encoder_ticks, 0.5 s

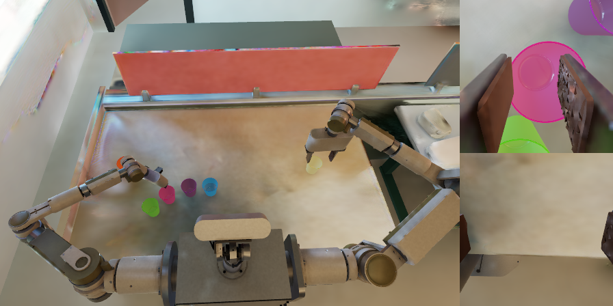R joints 24 38 -106 -71 -104 -126, 423 -371 402, 0 -1 -100, 3 -100 1, 84. L joints 14 33 -111 -80 65 -26, 468 305 139, 15 -25 -96, -51 -85 14, 27. Camera -141 16 1335, 54 -3 -84, -4 -100 1
2320,2478,838,1245,864,618,84,2210,2429,784,1143,2790,1756,27

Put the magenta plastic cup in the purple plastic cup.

2320,2478,838,1245,864,618,84,2222,2391,776,1149,2813,1700,26
